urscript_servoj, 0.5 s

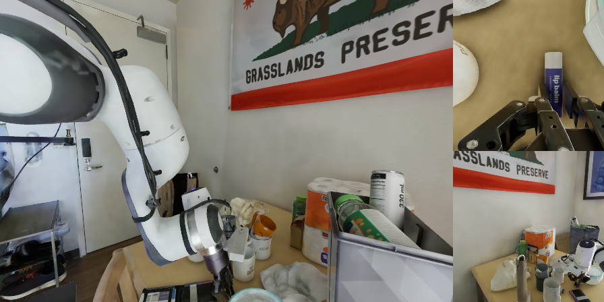R joints -36 36 25 -124 -79 154 -73, 565 -95 16, 22 -26 -94, -78 -63 0, 21. Camera 247 -464 517, 62 78 -12, 78 -62 1
servoj([-0.6233, 0.6297, 0.4304, -2.1606, -1.3850, 2.6936, -1.2821])
rq_move(194)

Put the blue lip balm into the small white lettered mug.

servoj([-0.6724, 0.5339, 0.4951, -2.2092, -1.2644, 2.6730, -1.3837])
rq_move(254)
